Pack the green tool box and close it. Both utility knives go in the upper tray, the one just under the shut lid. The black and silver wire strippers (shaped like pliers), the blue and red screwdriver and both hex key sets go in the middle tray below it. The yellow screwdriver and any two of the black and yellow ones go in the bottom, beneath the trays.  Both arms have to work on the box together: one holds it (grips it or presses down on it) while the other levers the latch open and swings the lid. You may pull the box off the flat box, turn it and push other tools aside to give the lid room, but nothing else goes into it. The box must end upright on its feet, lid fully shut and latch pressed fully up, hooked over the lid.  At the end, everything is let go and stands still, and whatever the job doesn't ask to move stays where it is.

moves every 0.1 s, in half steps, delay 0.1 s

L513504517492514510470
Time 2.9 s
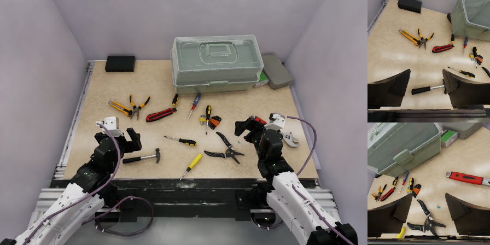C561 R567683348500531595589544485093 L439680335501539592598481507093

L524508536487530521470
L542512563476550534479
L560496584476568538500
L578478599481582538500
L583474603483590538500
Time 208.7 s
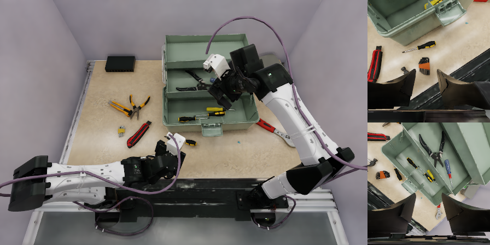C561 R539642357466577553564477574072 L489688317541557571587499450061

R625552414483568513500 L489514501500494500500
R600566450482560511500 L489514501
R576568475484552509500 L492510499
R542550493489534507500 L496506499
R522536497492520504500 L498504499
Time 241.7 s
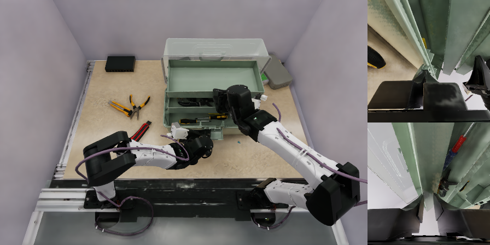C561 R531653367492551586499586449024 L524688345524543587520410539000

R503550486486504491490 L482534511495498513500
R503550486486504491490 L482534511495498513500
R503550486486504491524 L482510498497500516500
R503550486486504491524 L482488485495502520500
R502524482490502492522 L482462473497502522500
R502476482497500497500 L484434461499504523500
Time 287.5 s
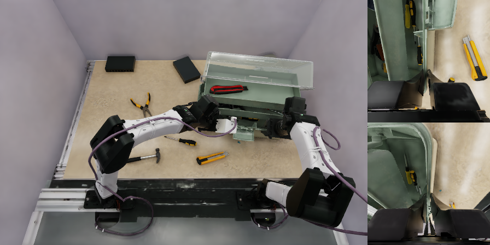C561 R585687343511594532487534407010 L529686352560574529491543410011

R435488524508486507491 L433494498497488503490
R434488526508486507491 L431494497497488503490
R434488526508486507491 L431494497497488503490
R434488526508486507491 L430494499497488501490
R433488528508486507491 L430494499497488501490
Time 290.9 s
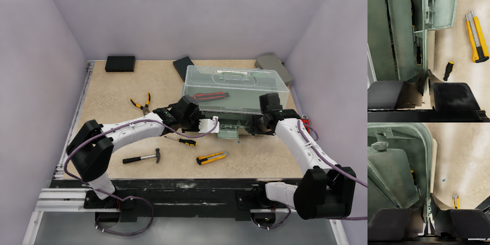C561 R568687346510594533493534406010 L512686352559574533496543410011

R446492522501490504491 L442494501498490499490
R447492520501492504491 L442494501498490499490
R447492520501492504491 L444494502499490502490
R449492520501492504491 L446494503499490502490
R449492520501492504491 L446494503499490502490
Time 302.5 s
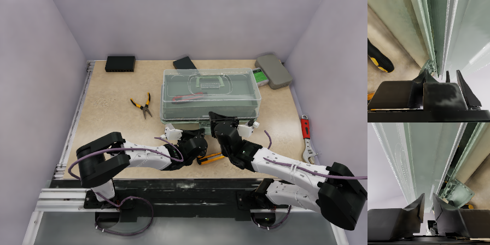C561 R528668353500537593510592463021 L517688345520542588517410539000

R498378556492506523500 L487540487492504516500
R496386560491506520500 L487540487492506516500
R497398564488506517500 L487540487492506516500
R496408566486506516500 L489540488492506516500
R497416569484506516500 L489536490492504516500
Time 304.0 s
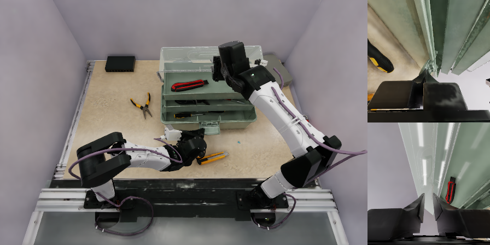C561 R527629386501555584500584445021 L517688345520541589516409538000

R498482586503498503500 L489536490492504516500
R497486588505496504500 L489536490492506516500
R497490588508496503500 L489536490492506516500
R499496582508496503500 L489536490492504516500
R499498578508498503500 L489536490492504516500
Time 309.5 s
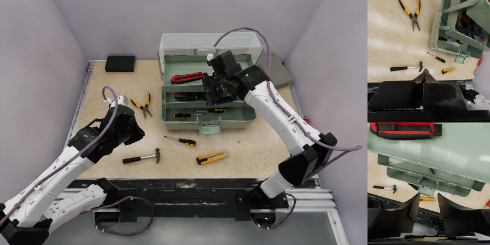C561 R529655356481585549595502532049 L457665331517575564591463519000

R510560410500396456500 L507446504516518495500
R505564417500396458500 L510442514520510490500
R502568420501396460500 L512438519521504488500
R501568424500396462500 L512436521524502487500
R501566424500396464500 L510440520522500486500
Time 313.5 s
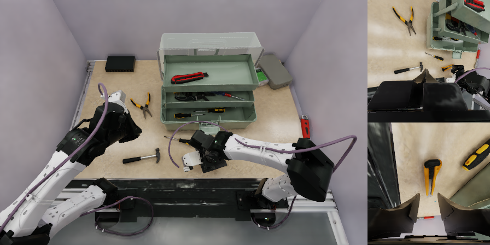C561 R532701319495599515471484594049 L457658331524569568592461507000

R499540510
R501540509
R502532507
R502522507
R502516507
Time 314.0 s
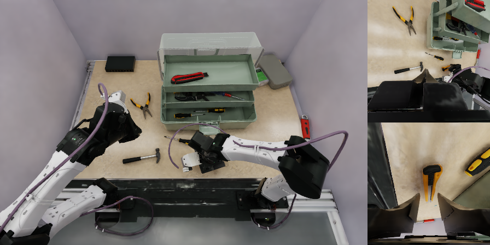C561 R532706319494599516471483594049 L457658331524569568592461507000

R504514506
R505514504
R508514503
R506512500498502499460
R504508501498500499460
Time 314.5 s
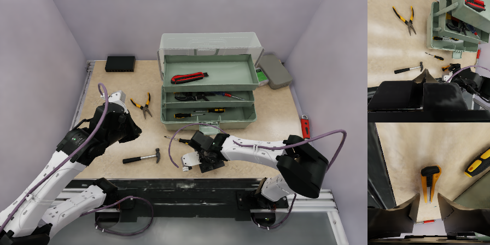C561 R532707320494598516472483594044 L457658331524569568592461507000

R498502499499500502462
R498502499499500502473
R498502499499500502473
R500502500499500502473
hold
R500500500
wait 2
R501468498
R501436496
R503396497
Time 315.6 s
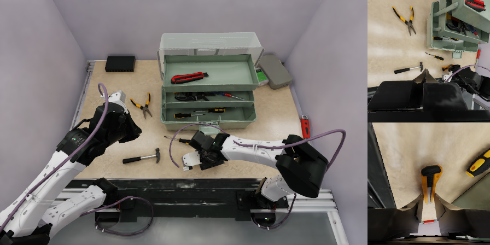C561 R533708320494599516472483594029 L457658331524569568592461507000

R500360500
R504336525507502504490
R522332539508502503490
R542334561508504501490
R551336573509504499490
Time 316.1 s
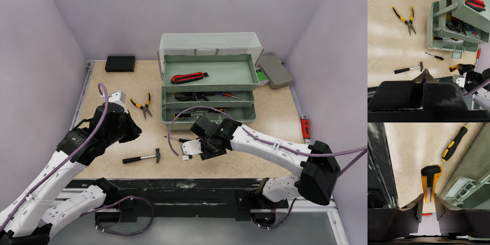C561 R532682328489597520476478595029 L457658331524569568592461507000

R552334577510502501490
R547336578510498501490
R547352584511498499490
R546366588509498499490
R548384601514500496490
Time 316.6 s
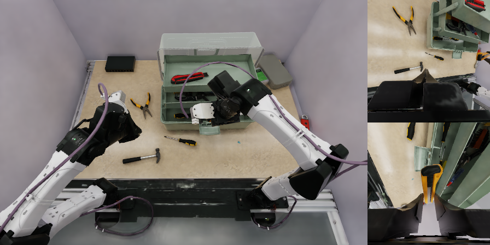C561 R540651349486594532484466593029 L457658331524569568592461507000

R549392610518500496490
R546412611520500496490
R544424610520500496490
R533442588518500496490
R523450567516500497490
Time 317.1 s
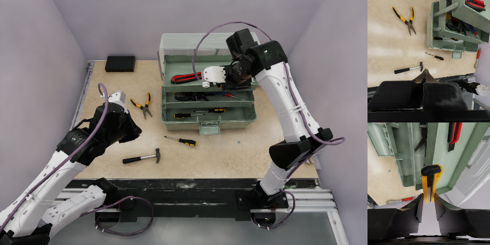C561 R548637372488589544488455589029 L457658331524569568592461507000

R511464529510498497490
R506470506507498498490
R505476491
R504476489
R503476491
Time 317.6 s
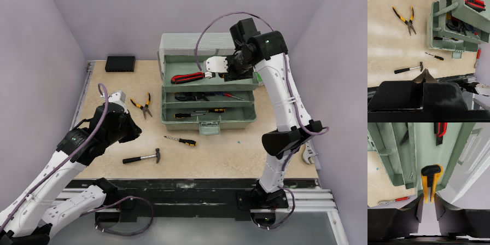C561 R550635380489588546487453587029 L457658331524569568592461507000

R503476491
R503476492
R500478494
R499482496
R499486496
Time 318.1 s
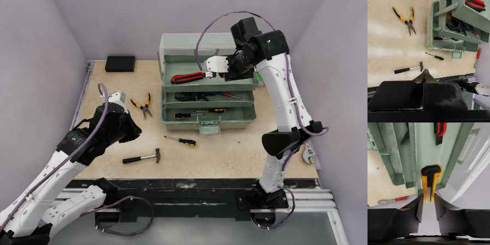C561 R550634379489588547487452587029 L457658331524569568592461507000

R501490496
R501492496
R501492496
R501494498
R503496499
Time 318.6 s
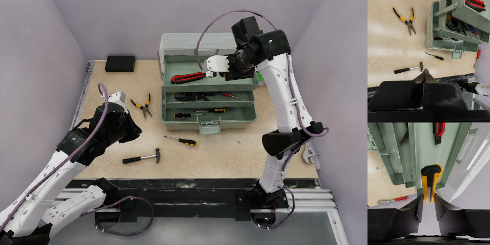C561 R551633379488587548487451586029 L457658331524569568592461507000

hold
hold
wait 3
R497516514
R495530526
R494544536
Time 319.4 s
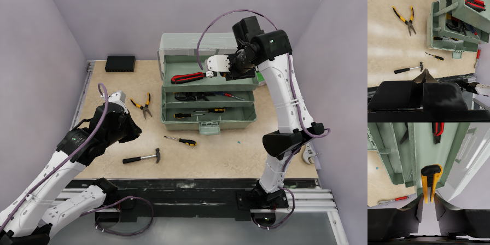C561 R551633379488587548487451586029 L457658331524569568592461507000

R493550546
R493550552
R492550559
R489560562
R486568565
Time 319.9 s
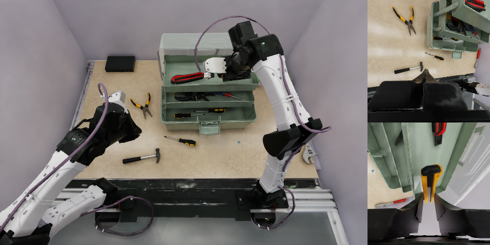C561 R550640384489587548487451586029 L457658331524569568592461507000

R486574565
R486580565
R489576557
R489568549
R491552537
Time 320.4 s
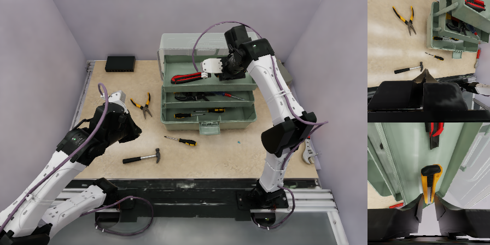C561 R549647391489586549488449585029 L457658331524569568592461507000

R492544529
R495540521
R495540520494498498490
R496542518492498497490
R497542516492498497490
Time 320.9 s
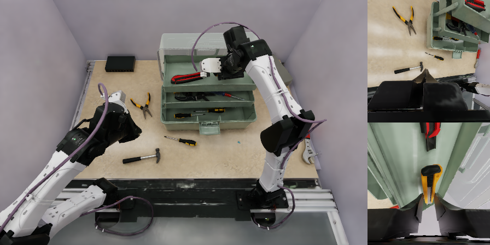C561 R548648393488585551488448585029 L457658331524569568592461507000

R497538514492498499490
R499524508
R499506504
R498496499
R494494498
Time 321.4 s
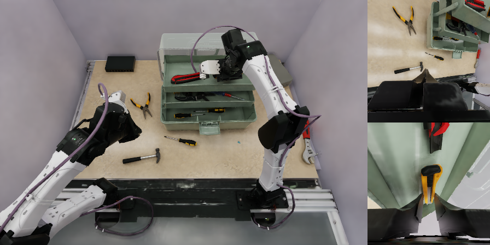C561 R549654395490588547487452586029 L457658331524569568592461507000

R496494499
R496494499
R498494499
R498494499
R498494499
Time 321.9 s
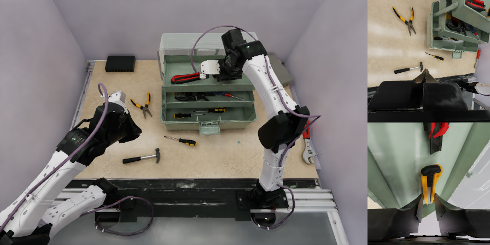C561 R548654395489588547487452587029 L457658331524569568592461507000

R498494499
R498494499
R498494499
R501496498
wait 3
R501500498500500500514 L531506509499490491500
R501500498500500500514 L562514517500480481500
R504480482500500500513 L608524531503464467500
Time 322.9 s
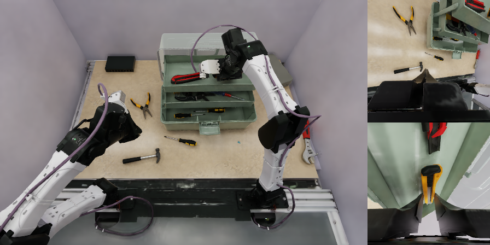C561 R548653396489587548487451586039 L459658331525569568591459509000

R505460466 L637534545505450455500
R511430443 L650540556506438447500
R516400423 L652536563508430439500
R512390422504512508482 L652524567514428429500
R505398424502520513482 L651516567517430421500
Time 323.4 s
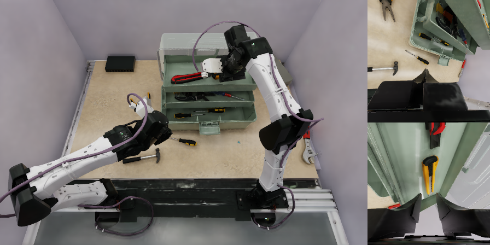C561 R550643390488586549487449585037 L489670336522566572575441531000

R496438444498544529486 L639506563519436420500
R490476461494562542500 L630500558518442422500
R487504476492576554500 L606486549517452432500
R483506488494584561500 L589470543516460440500
R475500498499588565500 L554462533516472455500
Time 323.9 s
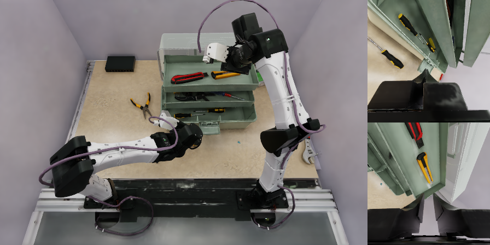C561 R549634384486583555520448583024 L511678343520555581542420543000

R470494507502592568500 L526466524512480470500
R468490514506594570500 L508476513508488484500
R468486519506594568500 L502484507505492491500
R466486524508594568500 L502488505504494495500
R467484529508596568500 L501490503503496497500
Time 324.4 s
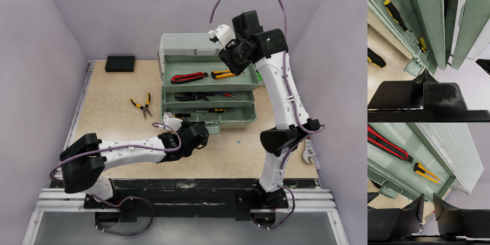C561 R546633383486578562574467558024 L516674346520548585526413543000

R465486534506594568500 L501492503
R466486537506594570500
R468488538504588573500
R471492530502582579500
R471484534506578582500
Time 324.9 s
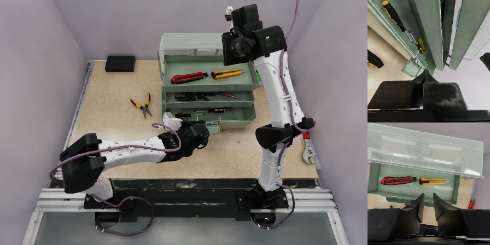C561 R540628387491570570599502511024 L516673347519547586524412542000

R471476541509578585500
R473454541514578587500
R474438540517578591500
R480430540519578591500
R482430540517578591500
